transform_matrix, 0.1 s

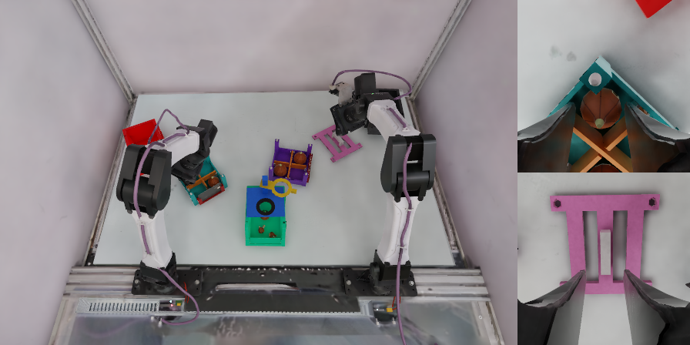R 504 -249 87, 46 26 -85, 50 -86 1, 36. L 350 286 36, 10 56 -82, 98 -22 -3, 46. Camera -174 13 968, 50 3 -87, 1 -100 -3
right matrix: 0.729 0.504 0.462 0.504 0.430 -0.863 0.265 -0.249 0.532 0.005 -0.847 0.087; gripper: 0.036
left matrix: 0.193 0.976 0.102 0.350 0.798 -0.216 0.563 0.286 0.571 -0.027 -0.820 0.036; gripper: 0.046

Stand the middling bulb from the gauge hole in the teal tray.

right matrix: 0.729 0.504 0.463 0.504 0.429 -0.863 0.265 -0.249 0.533 0.006 -0.846 0.087; gripper: 0.035
left matrix: 0.200 0.974 0.107 0.350 0.797 -0.225 0.561 0.287 0.570 -0.027 -0.821 0.056; gripper: 0.045
